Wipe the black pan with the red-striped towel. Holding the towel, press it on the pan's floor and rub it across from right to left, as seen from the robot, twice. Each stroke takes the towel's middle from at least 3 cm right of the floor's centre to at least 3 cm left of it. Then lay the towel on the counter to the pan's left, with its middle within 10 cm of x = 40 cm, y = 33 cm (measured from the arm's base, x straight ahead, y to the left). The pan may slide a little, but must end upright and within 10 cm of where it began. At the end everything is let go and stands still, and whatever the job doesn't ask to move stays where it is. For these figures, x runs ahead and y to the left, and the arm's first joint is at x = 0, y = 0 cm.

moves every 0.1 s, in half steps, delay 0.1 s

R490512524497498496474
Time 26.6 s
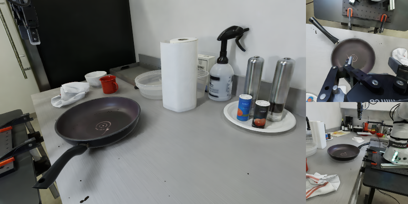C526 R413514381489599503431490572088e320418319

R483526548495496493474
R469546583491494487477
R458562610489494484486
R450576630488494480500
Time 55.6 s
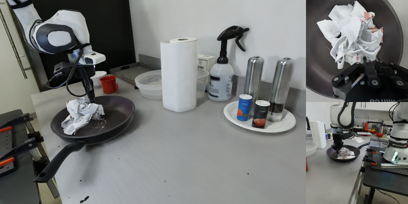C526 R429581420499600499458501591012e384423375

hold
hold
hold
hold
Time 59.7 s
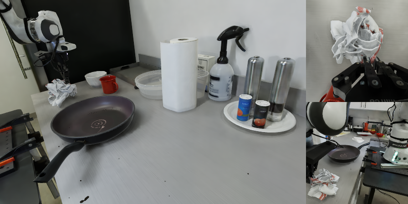C526 R376578482498600498439500579012e371432398

R511494514505500495490
R510492512505500495490
R508492511
R505494507
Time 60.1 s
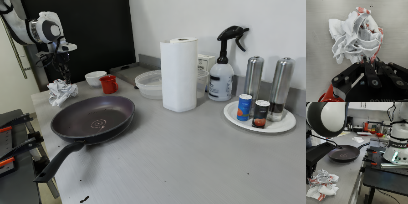C526 R377578483499600499439501579012e371433399

R503494504
R502496500
R502496498
R501496496
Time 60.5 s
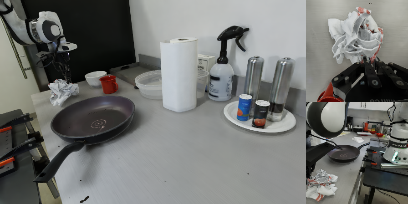C526 R377578485500600500439500579012e371433399

R499496496
R499496496
R499498494
R499498494
R499500494
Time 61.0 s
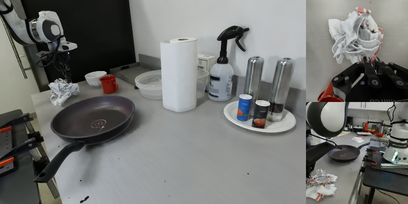C526 R378578485500600501439500579012e370433399

R499500494
R499500494
R499500496
hold
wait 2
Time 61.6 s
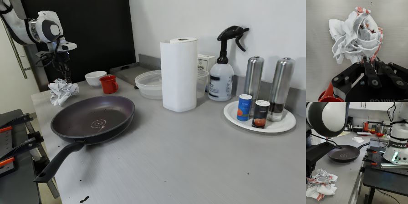C526 R377577484500600500439500579012e370433399

hold
R500500500500500502540
R500498500500500502540
R500498500500500502540
R498496500500500502540
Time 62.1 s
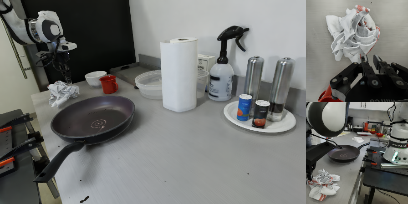C526 R378577484501600500439500579025e370433399

R498480500498500502540
R496464499498500502540
R496430499498500502540
R495400495496500503532
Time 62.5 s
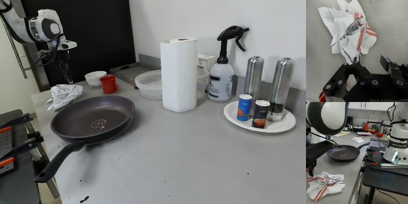C526 R378575485501600501439499579060e370431397

R492380491496500503523
R491368487496498503515
R491388485496498503506
R491410483
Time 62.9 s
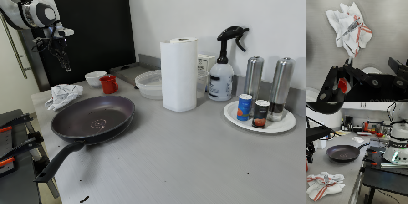C526 R379559486501600502440499580088e367425390

R491448485
R491476487495498505500
R492496489495498505500
R491502494495498505500
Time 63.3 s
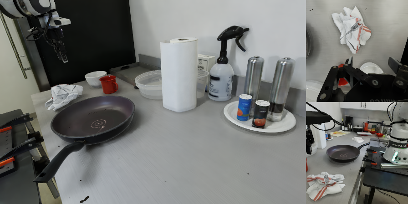C526 R379550485502600502440500580088e364421384

R491502496497498505500
R491502498497498505500
R494500499
R496500501
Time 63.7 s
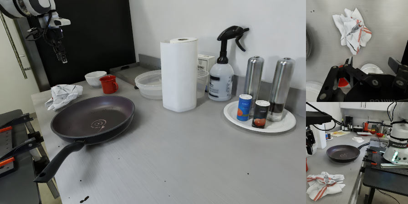C526 R378550484501600501439500579088e364420384

hold
R499498504
R501498506
R501498506
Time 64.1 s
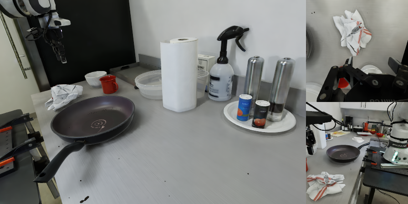C526 R377550484500600500439500579088e364420384

R501498506
R501500504
hold
hold
hold
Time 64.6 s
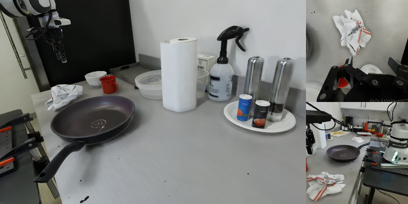C526 R377550484500600500439500579088e364420384

hold
hold
hold
hold
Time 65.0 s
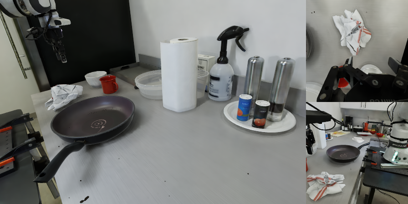C526 R377550484500600500439500579088e364420384

hold
hold
hold
hold
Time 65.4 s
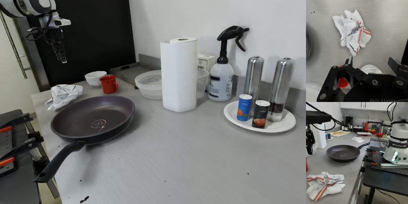C526 R377550484500600500439500579088e364421385

hold
hold
hold
hold
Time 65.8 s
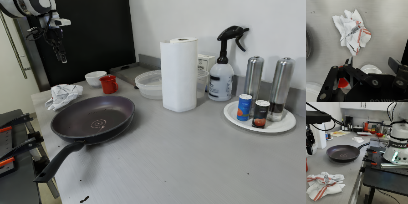C526 R377550484500600500439500579088e364421385

done
